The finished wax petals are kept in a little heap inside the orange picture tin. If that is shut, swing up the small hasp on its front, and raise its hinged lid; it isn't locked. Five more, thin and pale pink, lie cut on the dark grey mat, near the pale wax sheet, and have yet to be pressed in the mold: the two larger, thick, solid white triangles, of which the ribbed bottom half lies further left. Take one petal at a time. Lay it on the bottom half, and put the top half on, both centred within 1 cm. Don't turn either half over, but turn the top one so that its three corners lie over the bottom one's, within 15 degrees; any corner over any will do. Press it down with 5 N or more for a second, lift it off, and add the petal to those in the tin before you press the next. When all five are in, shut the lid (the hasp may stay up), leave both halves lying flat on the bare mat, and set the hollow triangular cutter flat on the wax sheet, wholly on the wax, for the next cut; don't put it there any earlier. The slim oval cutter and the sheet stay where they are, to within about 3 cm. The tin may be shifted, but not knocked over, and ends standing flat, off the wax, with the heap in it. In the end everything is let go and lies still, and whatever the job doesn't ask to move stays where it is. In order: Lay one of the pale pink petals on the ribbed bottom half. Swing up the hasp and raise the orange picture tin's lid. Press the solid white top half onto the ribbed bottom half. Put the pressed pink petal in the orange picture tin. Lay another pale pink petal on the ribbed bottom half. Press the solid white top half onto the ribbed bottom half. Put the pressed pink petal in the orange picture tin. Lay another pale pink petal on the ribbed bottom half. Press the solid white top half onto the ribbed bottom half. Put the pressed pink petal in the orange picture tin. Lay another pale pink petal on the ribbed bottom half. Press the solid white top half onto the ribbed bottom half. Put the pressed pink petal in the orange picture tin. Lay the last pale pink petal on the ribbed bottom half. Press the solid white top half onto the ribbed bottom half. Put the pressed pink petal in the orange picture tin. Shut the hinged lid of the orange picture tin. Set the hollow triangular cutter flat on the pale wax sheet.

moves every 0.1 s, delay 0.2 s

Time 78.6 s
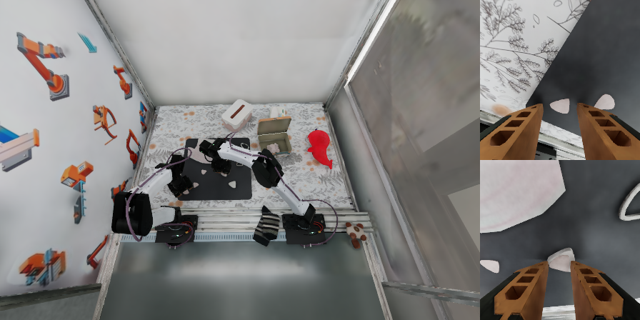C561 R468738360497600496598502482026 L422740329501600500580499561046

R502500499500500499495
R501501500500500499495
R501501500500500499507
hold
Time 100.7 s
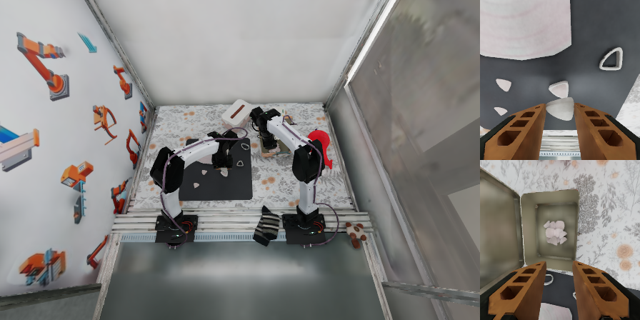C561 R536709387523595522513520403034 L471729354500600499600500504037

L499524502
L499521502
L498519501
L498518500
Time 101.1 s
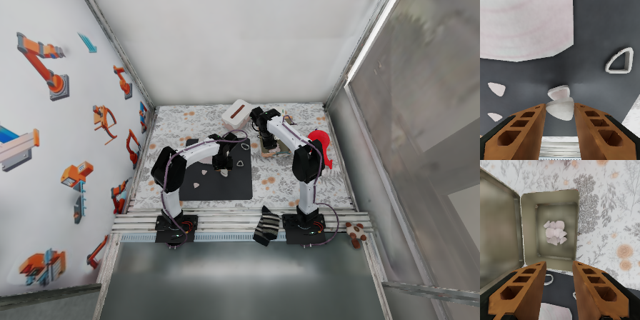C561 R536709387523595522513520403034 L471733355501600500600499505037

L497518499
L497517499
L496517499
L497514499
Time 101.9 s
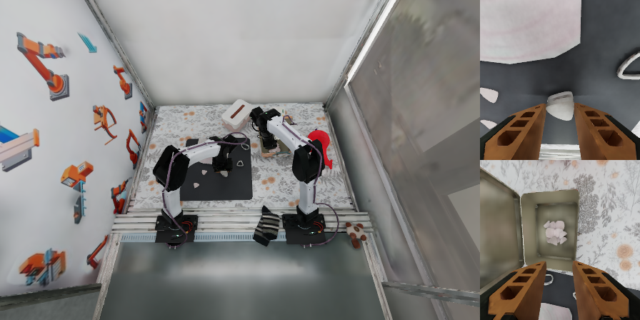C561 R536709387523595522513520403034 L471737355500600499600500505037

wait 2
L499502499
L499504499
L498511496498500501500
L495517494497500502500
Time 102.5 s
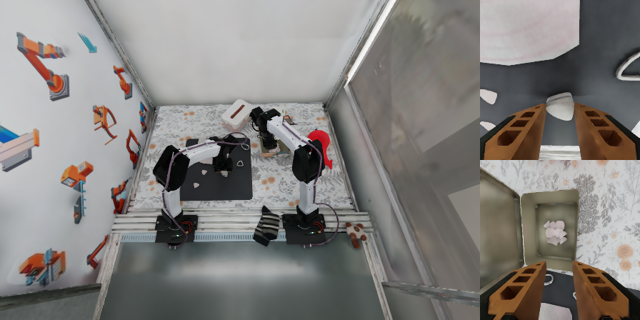C561 R536709387523595522513520403034 L471738355500600499600500505037

L495517494497500502500
L495517493497500502500
L495516492496500503500
L495516493496500503500
L495516493496500503500
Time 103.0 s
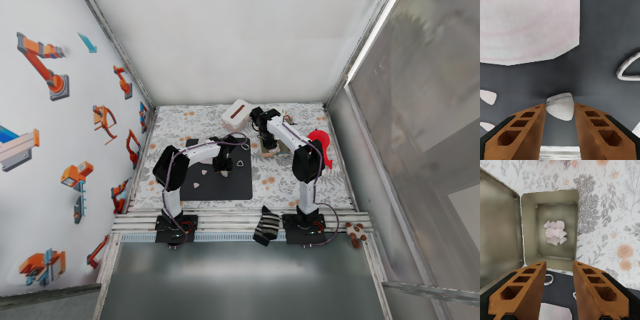C561 R536709387523595522513520403034 L471738355500600499600500505037

L495516493496500503500
L495516493496500503500
L495516493496500503500
L495516493496500503500
L495516493496500503500
L495516493496500503500
L495516493496500503500
L495516493496500503500
L495516493496500503500
L495516493496500503500
L495516493496500503500
L497506495498500501500
L499495498499500500500
L499486498
L500476499
L501469497
L502462496
L510469480
L517476464
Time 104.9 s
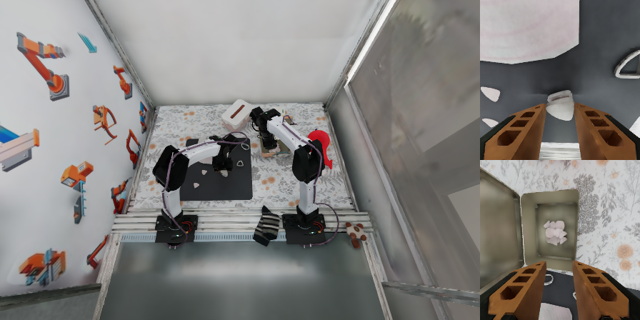C561 R536709387523595522513520403034 L471735355499600498600501505037

L523484451
L523493444
L517504456500495500500
L513511470501493499500
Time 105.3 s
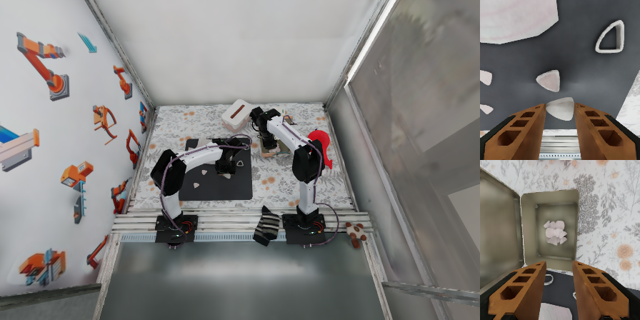C561 R536709387523595522513520403034 L477732343500600498600500500037

L509512487502493498500
L509511497503494496500
L509508501503496496500
L508508500502497497500
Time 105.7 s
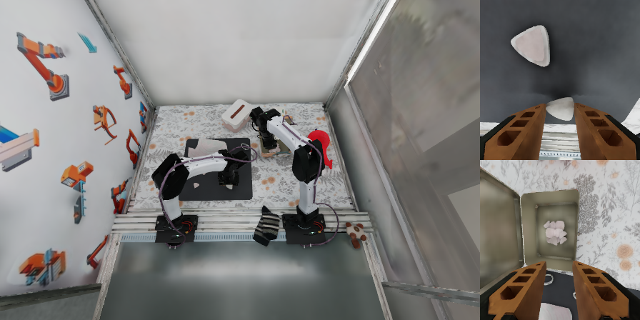C561 R536709387523595522513520403034 L478737335498600497600502503037

L507504500502497498500
L506502499501497499500
L504502498
L503501497
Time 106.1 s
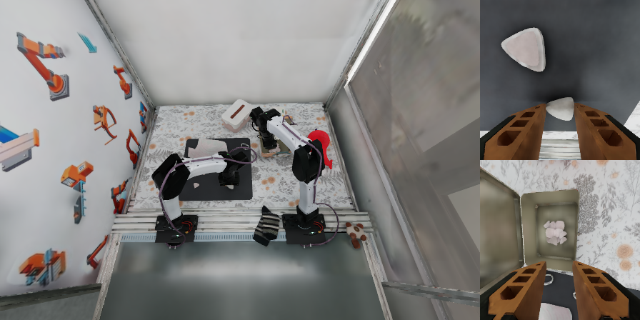C561 R536709387523595522513520403034 L479739336500600499600500504037

L503501497
L503500497
L503500497
L502500498
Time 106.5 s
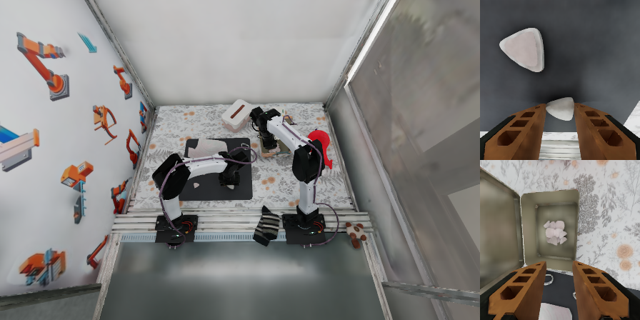C561 R536709387523595522513520403034 L480739336500600499600500505037

hold
hold
hold
R491500496498495501500 L500499501500501500514
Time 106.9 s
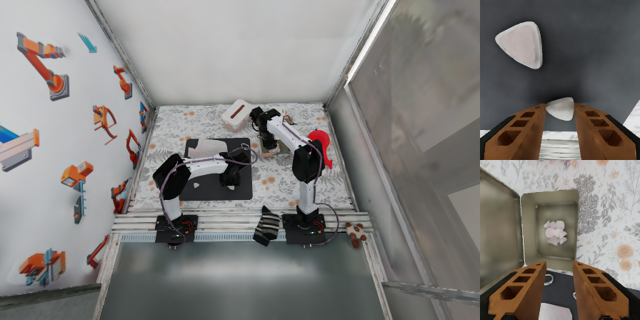C561 R536709387523595522513520403034 L480739335500600499600500506037

R482500492497489501500 L500499501500501500508
R462501483494475502500 L499487501
R444502475491464503500 L497476501
R431505468488454504500 L472472503500499500500
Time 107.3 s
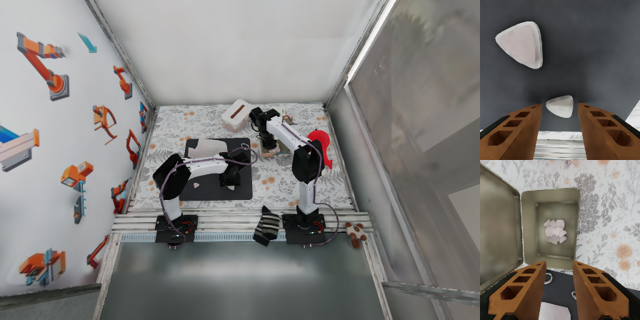C561 R530709385520595522525517405034 L480739335500600499600500506046

R426506467486449504500 L446471505500498499500
R424510467486447504500 L420475506500497500500
R425513466485446503500 L407483503499498501500
R428519463485446502500 L408490500498500502500
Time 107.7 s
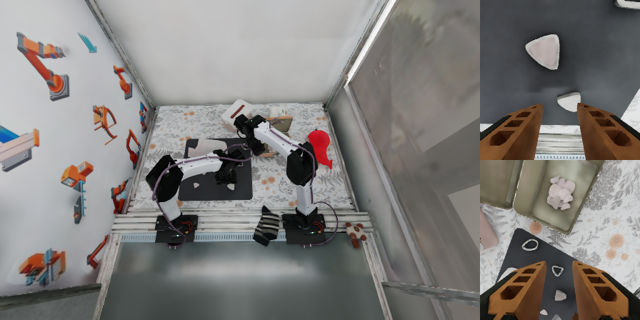C561 R510712378509598519562510422034 L469733338502600501599498512046

R429522463485447502500 L411493499498503502500
R433526462484448501500 L423496498498505501500
R436527462484449500500 L434499497499507501500
R451530467486458499500 L455503494498509501500
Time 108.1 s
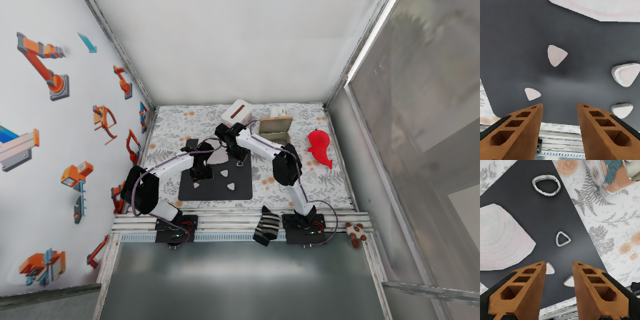C561 R485720370500600509593503462034 L440732342501600501597498522046

R466532471488466499500 L470505494499509501500
R485529479491479499500 L485503495500509500500
R494524487494488500500 L492500497501507500500
R496516492496493501500 L496497500502505499500
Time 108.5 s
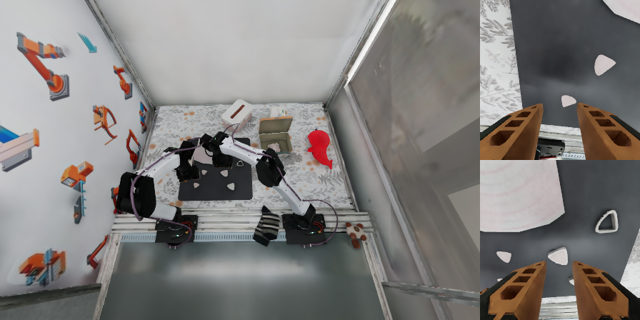C561 R470732363501600498600499498034 L429734340500600497598500518046

R495515494497495502500 L497496501502504499500
R494510495498497503500 L497496501502503499500
R495509495497497502500 L497496501502502499500
R495506494497498502500 L498496501
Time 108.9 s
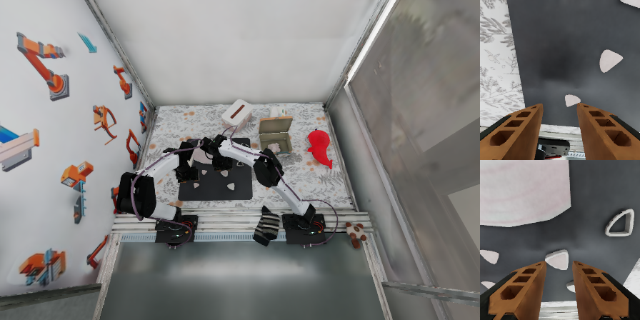C561 R470735362501600498600499501034 L428734340500600497599500516046

R495504495497498502500 L500497500
R495504495498498502500
R495504495498498502500
R496504495498498501500
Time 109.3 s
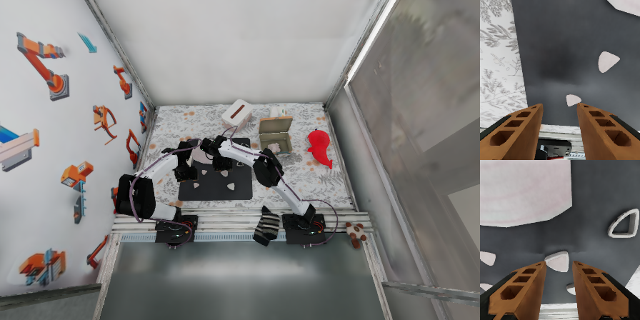C561 R470735362501600497600499501034 L427733341501600499599499515046

R498503496
R499503496
R500502497
hold
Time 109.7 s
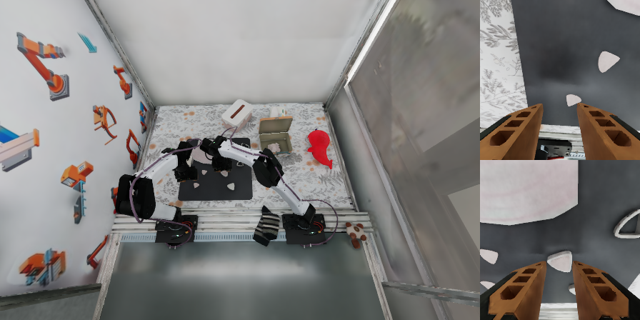C561 R469736362500600496600500503034 L427733341501600499599499515046

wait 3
R501501501
R501502501500499500500
R501503501
R501504501
R500503502
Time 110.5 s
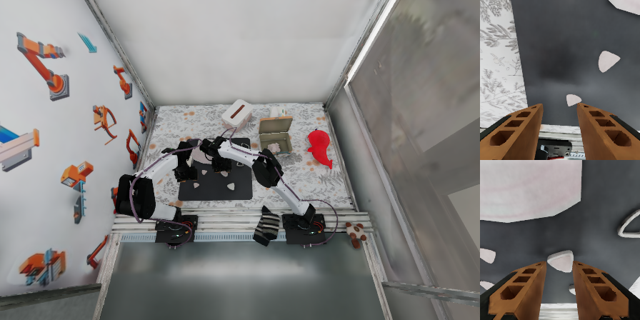C561 R469737361500600495600500504034 L427733340501600499599499515046

R499501503
R499500503
R499500503
R499500503
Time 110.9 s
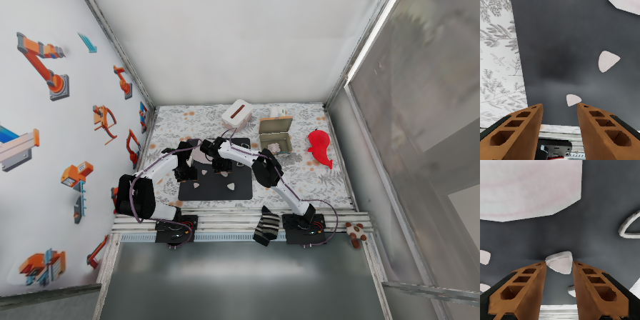C561 R469737361500600495600500504034 L427733340501600499599499515046

R499500503
R499500503
R499500502
R499500502
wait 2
R500500501500500500495 L500500499500500501495
R500500501500500500495 L500500499500500501495
R500500501500500500494 L499500499500500500494
R501500500500500500494 L499501500
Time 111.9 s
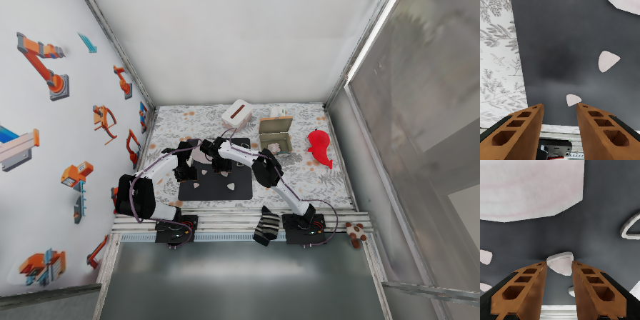C561 R469737361500600495600501505030 L427733340501600499599499515041

R501500500500500499494 L500501500
R502500499500500499494 L500500500
R502500500500500499495
R502500500500500499495
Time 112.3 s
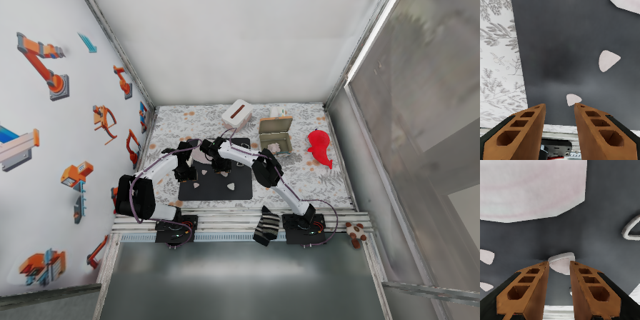C561 R468737361499600495600501505026 L427733340501600499599499515038

R502500500500500499507
hold
R502489500
R502478500
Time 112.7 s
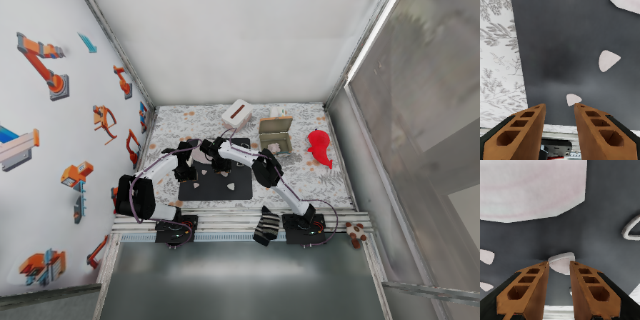C561 R468737361499600495600501505026 L427733340501600499599499515038

R510462503501506500500 L510501497
R518449507502511502500 L521502493
R543447515504526503500 L523511493
R562439525509541507500 L519520495
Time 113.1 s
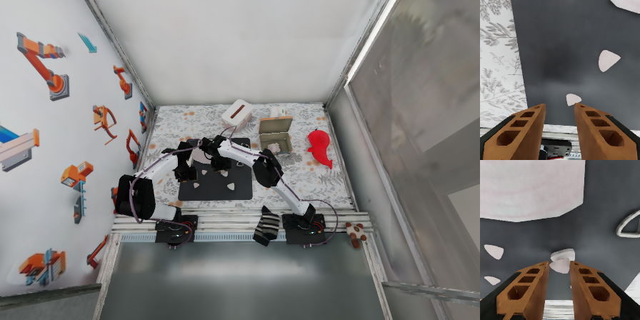C561 R471733362500600494600500501026 L431733339501600498599500512038

R575437532513552509500 L510521501502496500500
R571442541518556511500 L507519507503496500500
R567455543520558511500 L506512510503497499500
R568466542519558510500 L505507511503498499500
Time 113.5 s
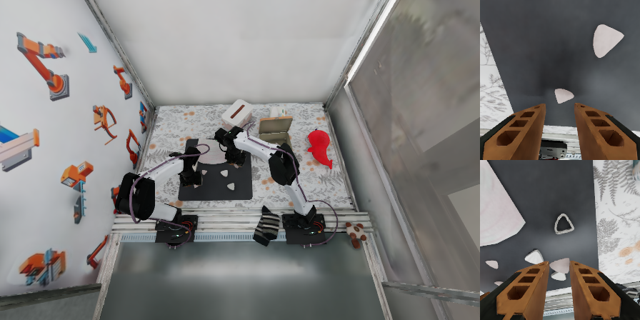C561 R497719370496600503589504456026 L433738335500600496599501514038

R570473541519559509500 L504505509503499499500
R570474543521559509500 L504504508
R562475539520553507500 L504504507
R554476534520547506500 L503504506
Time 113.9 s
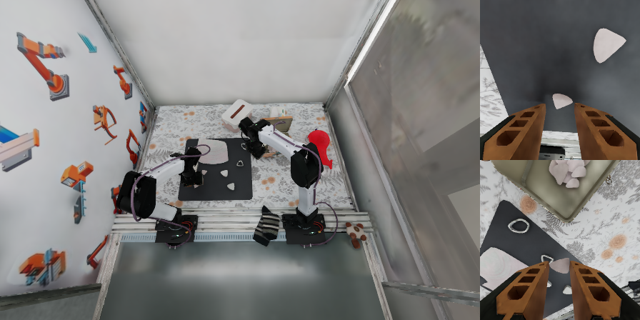C561 R520716378498599515557513419026 L434739336500600498599500514038

R538478527517535505500 L503503505
R527480520515526504500 L502502504
R514479513512516503500 L502501502
R507480509510511503500
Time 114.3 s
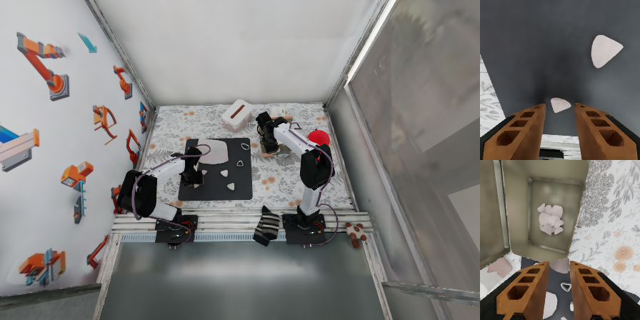C561 R535715384505597524523523405026 L434740338501600499599500515038

R504479506509507502500
R503480505509505502500
R503480505508504502500
R503480505508504502500
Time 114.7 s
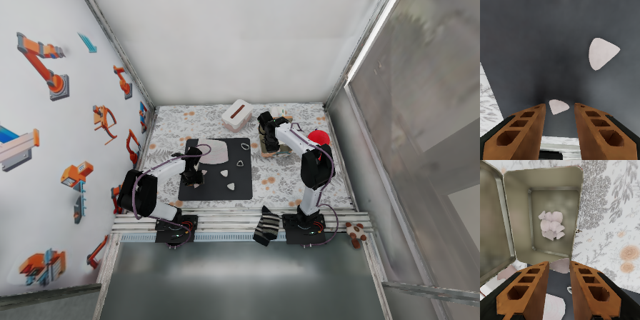C561 R536715385506596526518525405026 L435740338501600499599499515038

R503482504507503501500
R502489503505502501500
R501496502
hold
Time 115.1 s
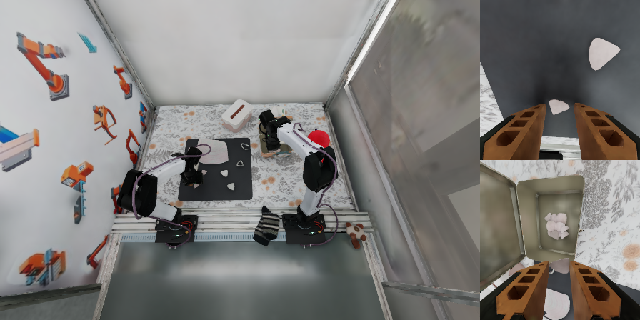C561 R537710386505594532515531406026 L435740338501600499599499515038

R500502500
R500502499
R500502499
R500502499
hold
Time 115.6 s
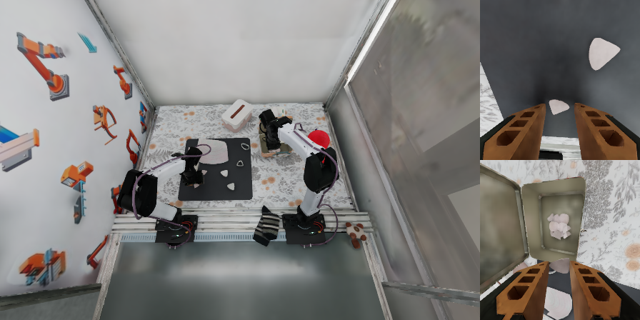C561 R537710386505594533514532406026 L435740338501600499599499515038

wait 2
R500507506 L500500497500491500500
R500512512 L501500494500483500500
R500525522499501500500 L501502494500484500500
R499537530 L500503495500489500500
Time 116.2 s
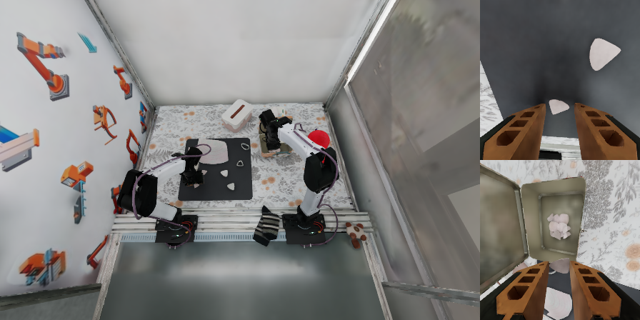C561 R537710387505594534513533407026 L435740338501600499598500521038

R498546531 L500503498501494500500
R496543529 L500503501502497500500
R495536526501497501500 L501502502
R496536521501497501500 L500501502
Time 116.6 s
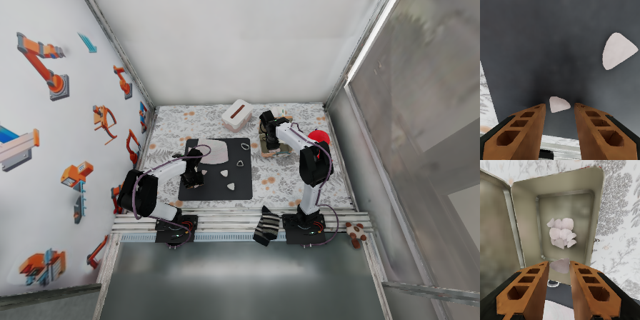C561 R539721394507595531510531405026 L435741336500600498596501529038

R497534515500497500500 L500501502
R498531509498496500500 L500501502
R498523506498496500500 L500501502
R498517504498496500500 L500501502
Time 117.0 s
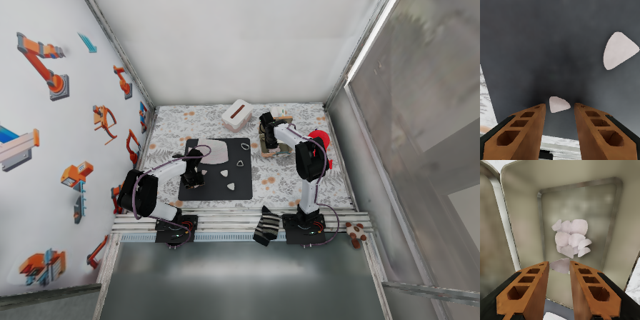C561 R539728399506594535510534406026 L435741336500600498596501529038

R498515501497497500500
R497515499496497499500
R498516498496497499500
R498516498496497499500
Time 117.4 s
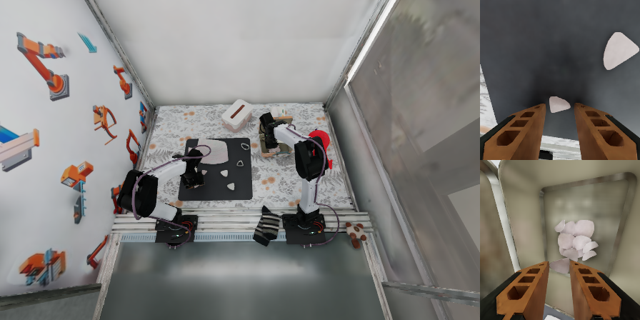C561 R539729400506593536510535407026 L435741336500600498596500529038

R498513498496497500500
R497507498497498500500
R498503499
hold
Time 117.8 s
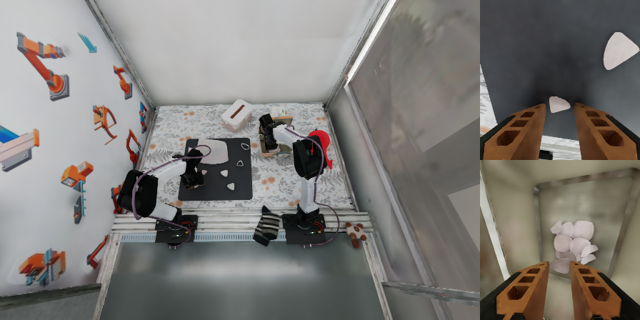C561 R538732400506594533512532406026 L435741336500600498596500529038

R498499500
hold
hold
R499498501
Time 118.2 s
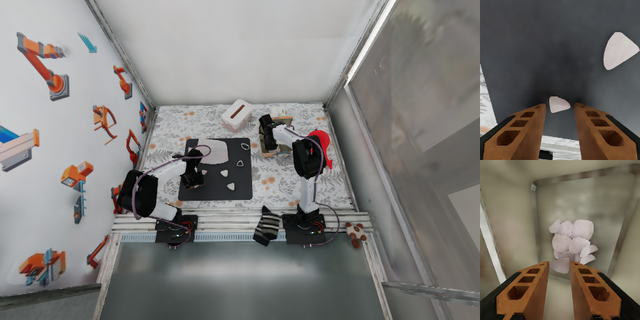C561 R538733400506594532513532406026 L435741336500600498596500529038

R499498502
R499497502
R499497502
R500498501
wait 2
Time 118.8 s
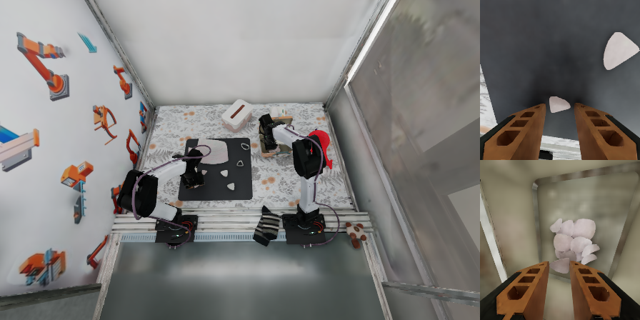C561 R538732400505594533513532406026 L435741336500600498596500530038

hold
R500500499500500500514 L500501501501500500495
R500500499500500500508 L500501501501500500495
L499501501501499500494
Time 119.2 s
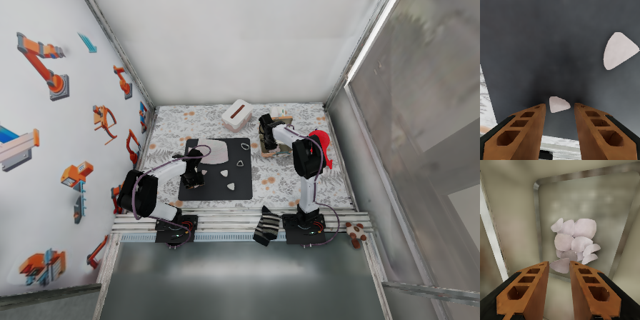C561 R538732400505594533513532406031 L436741336500600498596500529036

L498501500500499500494
L498501500500499500494
L498501500500499500494
L499501500500500500494
